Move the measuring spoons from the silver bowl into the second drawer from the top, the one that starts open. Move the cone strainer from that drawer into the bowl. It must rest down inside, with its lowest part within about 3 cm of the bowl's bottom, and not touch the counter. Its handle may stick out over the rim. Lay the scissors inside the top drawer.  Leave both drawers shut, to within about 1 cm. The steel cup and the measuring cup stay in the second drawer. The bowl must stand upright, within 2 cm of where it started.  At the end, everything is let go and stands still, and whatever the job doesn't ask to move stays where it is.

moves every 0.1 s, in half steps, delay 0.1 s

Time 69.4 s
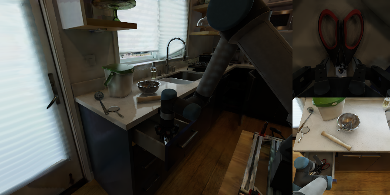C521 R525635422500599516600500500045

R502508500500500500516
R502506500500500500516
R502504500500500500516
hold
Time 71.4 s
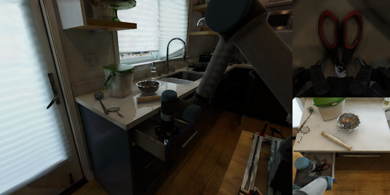C521 R525636422500599516600500500061

R506402500
R512368500
R516340500
R544330499502500504493
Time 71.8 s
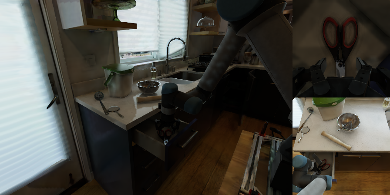C521 R526625422500599516600500500061

R568328498504500510493
R610364495509498520477
R646402492511498528477
R672444491513498534464
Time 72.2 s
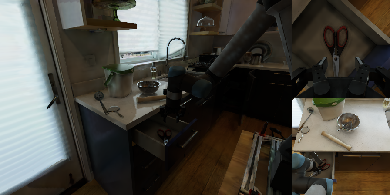C521 R533605422496598517600504500055

R688474489517498538467
R692498489517498538461
R692514489519496537468
R658546492517498532472
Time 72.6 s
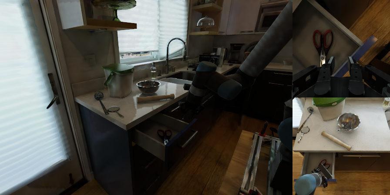C521 R555601421482596522598519501024

R622574495513498526480
R576590498510498518488
R540598501506498510495
R516592504504500506500
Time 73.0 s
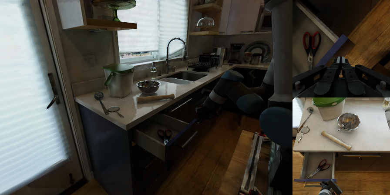C521 R571607421471592527596529503002

R504584506
R500562504
R498542504
R498524502
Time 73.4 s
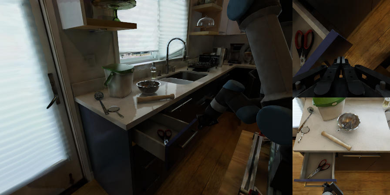C521 R573618421469591529595531504001

R498512502
R498506502
R500504502
hold
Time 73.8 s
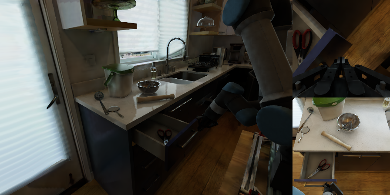C521 R573620421469591529595532504001

hold
hold
hold
hold
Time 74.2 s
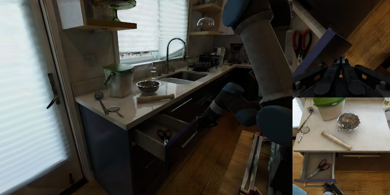C521 R573621421469590529595532504001

R490498506
R482498514
R469498527502500504499
R457498537506500508499
R441498554512500514499
R426500564517498520499
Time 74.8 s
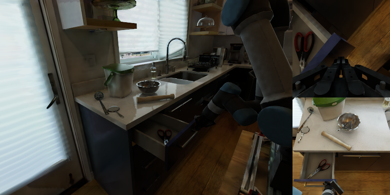C521 R570621424468590530594533504001

R406500583523498525499
R391500597529498531499
R379498607533500535499
R371498614535500537499
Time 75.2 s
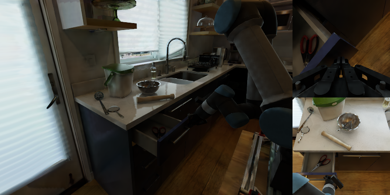C521 R560621434459583537591541508001

R369498618535500539499
R367498618535500539499
R373498612533500537499
R379498605533500535499
